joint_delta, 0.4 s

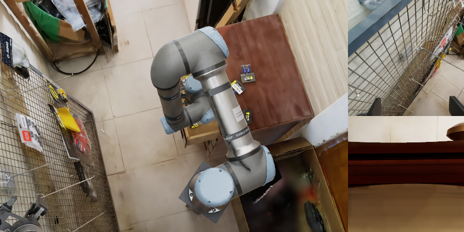R joints -121 -161 -124 15 90 -80, 271 -553 -150, -1 0 -100, 74 -67 0, 58. L joints -77 -54 -111 -77 83 12, 374 143 613, 48 -2 -88, -2 -100 1, 87. Camera 42 -67 1764, 14 -20 -97, -83 -56 0

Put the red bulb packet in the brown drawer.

R500504497498500500499
